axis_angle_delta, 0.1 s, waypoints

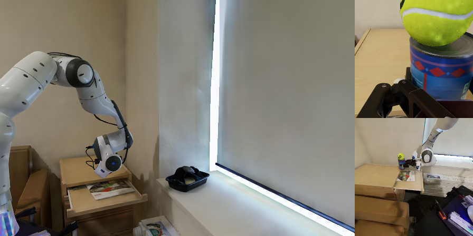R 677 154 124, 66 72 -21, 74 -68 1, 74. Camera -381 -818 529, 89 44 -12, 44 -90 1

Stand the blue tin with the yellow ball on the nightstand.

position: 2.3 6.7 -1.0; rotation: -0.09 0.98 -0.15 1.3; gripper: 3.3
